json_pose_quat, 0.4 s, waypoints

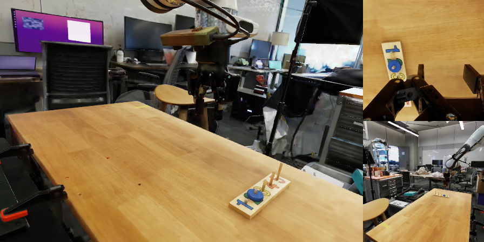R 523 -194 187, -1 -9 -100, 7 99 -9, 52. Camera 110 -528 337, 67 68 -31, 73 -67 10
{"arm": {"position": [0.523, -0.194, 0.187], "rotation": [0.004, -0.034, -0.998, 0.044], "gripper": 0.052}}

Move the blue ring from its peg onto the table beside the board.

{"arm": {"position": [0.592, -0.299, 0.089], "rotation": [-0.002, 0.007, -1.000, 0.003], "gripper": 0.053}}
